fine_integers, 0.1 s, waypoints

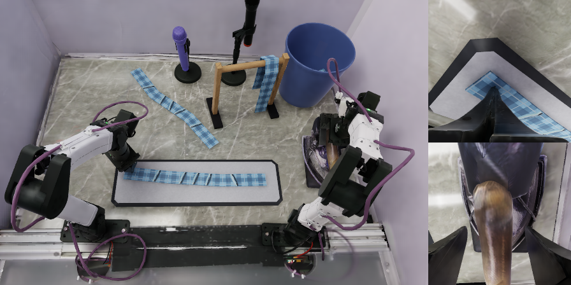R 291 -442 101, 41 -1 -91, -4 -100 -1, 76. L 206 230 25, 14 10 -98, 69 -72 3, 0. Camera -217 -6 980, 49 -4 -87, 1 -100 6
29057,-44219,10123,-30686,621,-6610,7563,20566,23033,2491,-28637,-11583,-2653,0

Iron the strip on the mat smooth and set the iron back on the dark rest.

29075,-44215,10143,-30651,557,-6578,3490,19920,23454,1924,-28356,-11612,-2283,0
